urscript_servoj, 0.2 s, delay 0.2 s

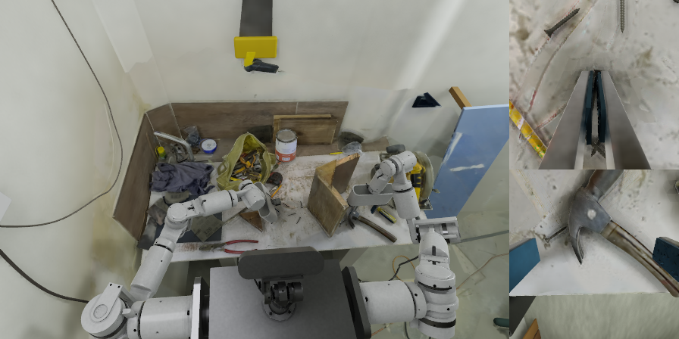R joints -50 57 79 -100 46 132 22, 403 -423 92, -2 1 -100, -2 -100 0, 94. L joints 9 107 18 -50 -100 49 15, 462 -69 15, 8 -41 -91, -98 -18 0, 3. Camera -103 48 1203, 56 -2 -83, -7 -100 -2
servoj([-0.8673, 0.9902, 1.3717, -1.7474, 0.8096, 2.3031, 0.3787]) # right
rq_move(0) # right
servoj([0.1544, 1.8670, 0.3104, -0.8655, -1.7463, 0.8565, 0.2696]) # left
rq_move(247) # left

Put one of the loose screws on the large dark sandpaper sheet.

servoj([0.0930, 1.8234, 0.2918, -0.9587, -1.7465, 0.8845, 0.2179]) # left
rq_move(255) # left
